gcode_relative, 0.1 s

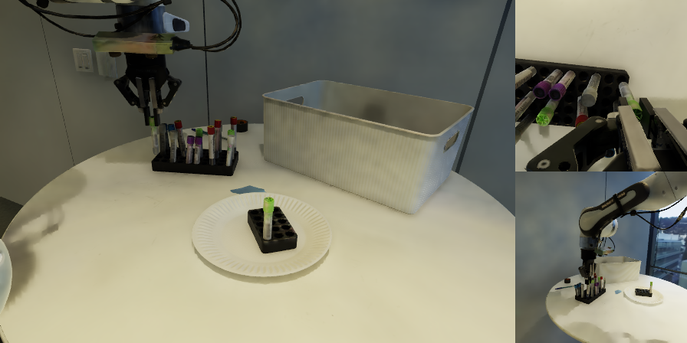R 516 121 118, 0 0 -100, -39 92 0, 15. Camera -57 -355 346, 83 34 -44, 39 -92 3

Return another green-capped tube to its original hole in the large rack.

G91 G1 X0.0 Y0.0 Z0.0 A0.0 B0.0 C0.0 S0.0
